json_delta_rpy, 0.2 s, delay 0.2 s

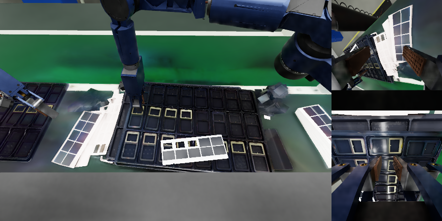R 349 96 114, 0 1 -100, 100 -9 0, 24. L 277 357 168, -17 -46 -87, 41 77 -49, 64. Base. Head 0 57. Camera 22 2 576, 55 1 -84, 0 -100 -1

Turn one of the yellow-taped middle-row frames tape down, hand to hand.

{"right": {"position": {"x": -0.1, "y": 3.1, "z": -6.1}, "grip": 0.34}, "left": {"position": {"x": -0.2, "y": -4.2, "z": -7.0}, "rotation": {"roll": -1.5, "pitch": 2.6, "yaw": 3.9}, "grip": 0.87}}
